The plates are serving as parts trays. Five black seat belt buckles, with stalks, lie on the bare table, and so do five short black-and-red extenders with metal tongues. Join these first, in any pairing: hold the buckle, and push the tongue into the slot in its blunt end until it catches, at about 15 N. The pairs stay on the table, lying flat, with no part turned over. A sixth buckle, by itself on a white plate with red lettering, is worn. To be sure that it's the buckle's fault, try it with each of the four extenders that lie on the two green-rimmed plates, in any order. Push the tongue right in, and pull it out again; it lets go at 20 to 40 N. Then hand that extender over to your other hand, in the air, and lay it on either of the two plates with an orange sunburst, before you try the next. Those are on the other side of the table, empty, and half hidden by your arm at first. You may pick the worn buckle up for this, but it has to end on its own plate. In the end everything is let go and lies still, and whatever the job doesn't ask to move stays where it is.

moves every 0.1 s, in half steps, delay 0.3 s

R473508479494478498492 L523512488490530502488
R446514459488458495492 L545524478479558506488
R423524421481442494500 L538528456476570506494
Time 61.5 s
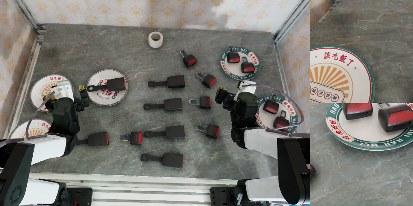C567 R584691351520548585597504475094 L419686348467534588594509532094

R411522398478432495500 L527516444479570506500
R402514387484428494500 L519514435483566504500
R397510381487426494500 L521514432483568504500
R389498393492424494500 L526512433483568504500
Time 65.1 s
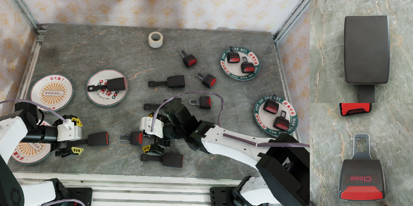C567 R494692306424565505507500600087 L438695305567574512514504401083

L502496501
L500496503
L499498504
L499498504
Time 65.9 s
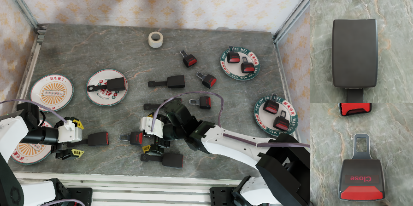C567 R494692306424565505507500600087 L439695303568573509513500401083

L499498504
L499498504
R495502503502502501500 L502504513503496500500
R489502509503502503500 L505508522507494501500
R488510508 L509514521504496501500
R485512508503500503500 L514518514502498501500
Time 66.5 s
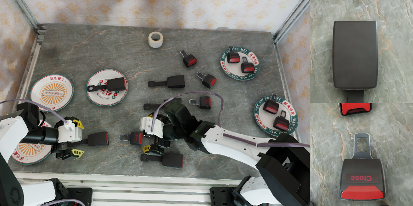C567 R495692306424565505507500600087 L439695303568573509513500401083

R479498519508504506500 L510520522504496501500
R474484528512506513500 L504520535509490502500
R467496527511506512500 L512532532509492502500
R462514523508506509500 L526544519504494501500
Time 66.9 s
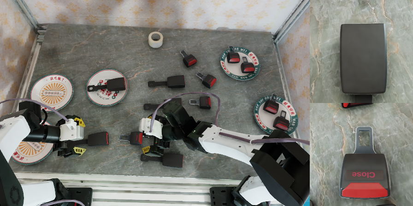C567 R494696305426567503506502600087 L440696306568572510513502401083

R461530514505504504500 L533550504500498500500
R464530511505504504500 L528548501497498500500
R470518514506504505500 L521536500498498499500
R474510515506504505500 L518530497497498500500
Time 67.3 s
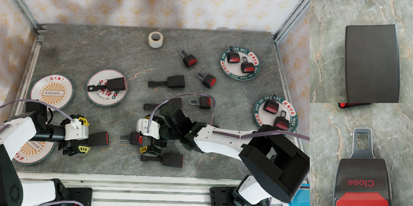C567 R491700306425566503506502600087 L443701307568572511513504401083

R480498517506504505500 L511518499
R483488517508506506500 L507510504
R489488517506506505500 L502508507
R490490515506506505500 L500506506
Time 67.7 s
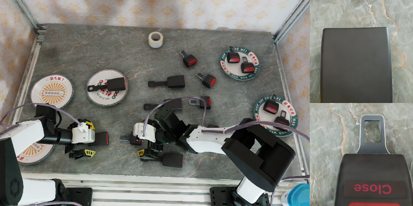C567 R489706305426567501504503600087 L447706305569572508511500401083

R491490513505506504500 L502506504
R491490513505506504500 L502506504
R492492512505504504500 L503506503
R492492509 L500504503
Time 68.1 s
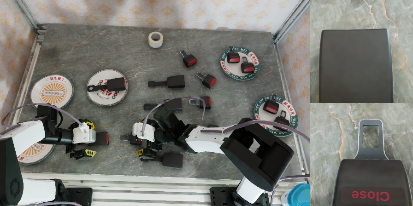C567 R488706305426567502504502600087 L447706305568572508512500401083

R495494506
R497498503
hold
hold
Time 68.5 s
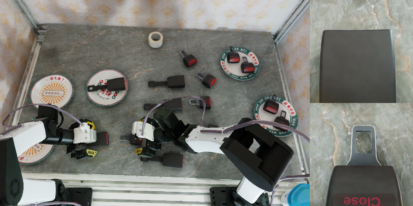C567 R487705306425566504506501600087 L448707306568573509513501401083

hold
R500500500500500500460 L498502499500500500460
R500500500500500500460 L498502499500500500460
R500500500500500500460 L498500499500500500460
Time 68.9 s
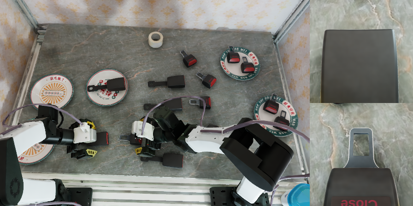C567 R487705307425565505506500600087 L447707306568573509513501401083

R501500498498500499460 L498500499500500500460
R501500498498500499460 L498500499500500500460
R501500498500500500460 L498500499500500500460
R499494483495482496490
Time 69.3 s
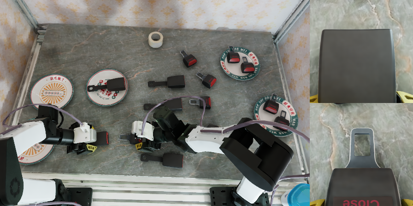C567 R487705307425565505506500600053 L448707306568572509513501401049

R496488468492462491490
R467470496498460499490
R444458526506464508490
R467498517500476503490
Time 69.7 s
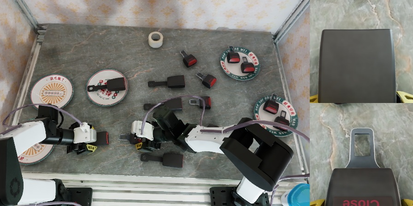C567 R486704307425566503504500600053 L448707306568572509513501401049

R498536496491484495490
R522546477487488491490
R524534478488492492490
R519514484491492498490
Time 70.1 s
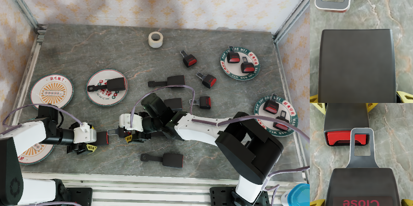C567 R477698312423563496491495599053 L448707306568572509513501401049

R516506487493494499490
R516508487493494499490
R518508489493494499490
R515508489494494498490
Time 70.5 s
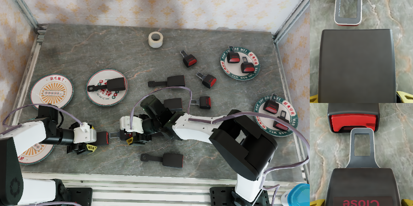C567 R478702310425566493489498599053 L448707306568572509513501401049

R512508489496496499490
R508506488
R506506492
R504504495
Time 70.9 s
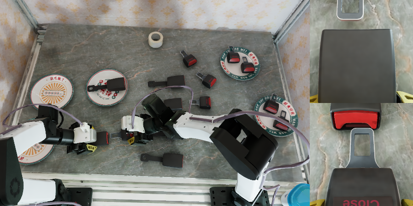C567 R479703310425565491487499599053 L448707306568572509513501401049

hold
hold
hold
R499498502
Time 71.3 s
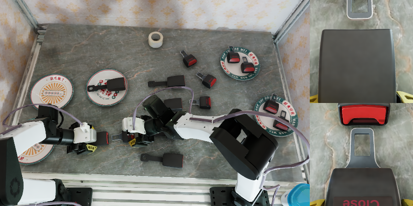C567 R480704309425566489486501599053 L448707306568572509513501401049

R497496503
R497496503
R497496503
R497496503
R497496503
R489496507502504501490
R480494512502506501490
R477496509
R474498512
R474500509
R474504506504500501490
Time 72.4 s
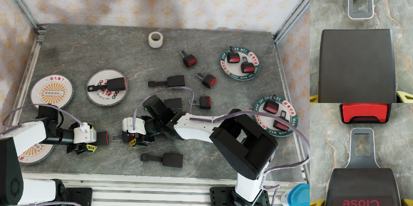C567 R480704309425566489487502599053 L448707306568572509513501401049

R477500509
R478498510
R479498509
R481498510
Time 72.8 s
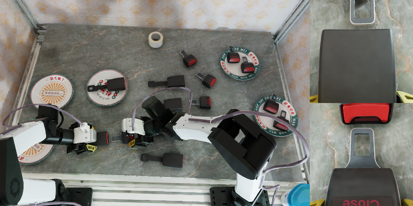C567 R479705308426566489487503599053 L448707306568572509513501401049

R481498510
R481498510
R485498508
R489498507
R495498506
